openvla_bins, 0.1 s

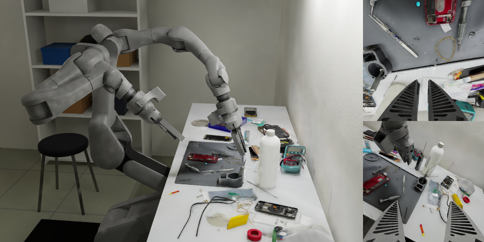R -14 65 1628, 74 66 17, 22 0 -98, 119. L 268 131 1800, 36 92 14, 36 -27 89, 24. Camera 824, 0 -94 -34

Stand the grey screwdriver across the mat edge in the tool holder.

128 128 128 128 128 128 253 123 127 144 136 120 137 55
